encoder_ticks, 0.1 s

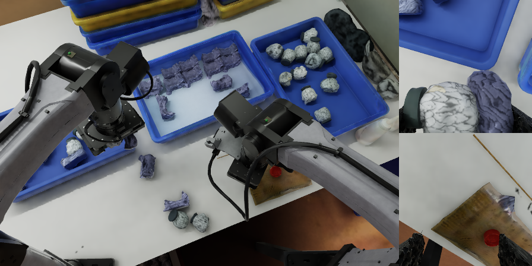R joints 40 99 78 -71 0 -21, 234 -115 106, -2 -2 -100, 87 -50 -1, 64. L joints -28 106 98 -88 -8 -65, 293 186 163, -2 18 -98, 59 -79 -15, 70. Camera 103 2 702, 35 -1 -94, -2 -100 0
2502,3173,2938,1246,2051,1809,64,1732,3251,3167,1043,1956,1307,70

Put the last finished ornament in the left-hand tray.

2587,3135,2925,1238,2055,1927,63,1732,3251,3167,1043,1956,1305,63
